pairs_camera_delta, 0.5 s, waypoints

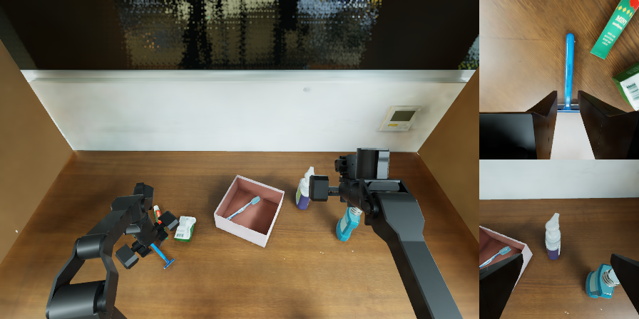R 265 66 661, 3 -8 100, 100 2 -3, 86. L -267 281 776, 0 68 73, 66 -55 51, 20. Camera 826, 0 -68 -73

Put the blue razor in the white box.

L: position x=+2 y=+31 z=+38 rotation rx=+0.3 ry=+0.4 rz=-0.2 grip=+12
